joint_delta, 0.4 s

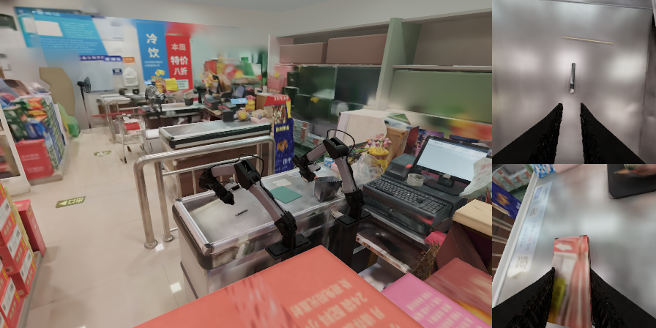R joints 2 122 80 -26 41 86, 459 -328 62, 29 -65 -70, -94 -8 -32, 46. L joints 23 141 121 -85 33 114, 423 312 74, 1 -58 -81, -100 -4 2, 27. Camera -743 891 836, 80 -47 -37, -50 -87 0

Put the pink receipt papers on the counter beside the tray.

R502530494516511490485 L500500500500500500501
